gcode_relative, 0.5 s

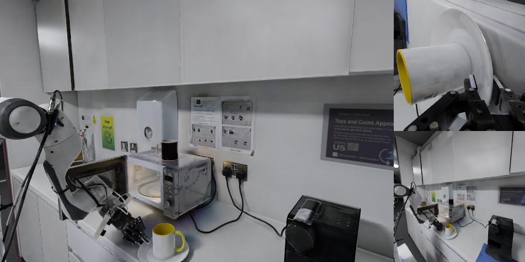R 445 -123 23, 19 -80 -56, -12 55 -83, 24. Camera -102 -756 579, 81 57 -14, 58 -82 0

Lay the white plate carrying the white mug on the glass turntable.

G91 G1 X-0.3 Y0.6 Z13.2 A-1.1 B-0.3 C0.3 S0.2
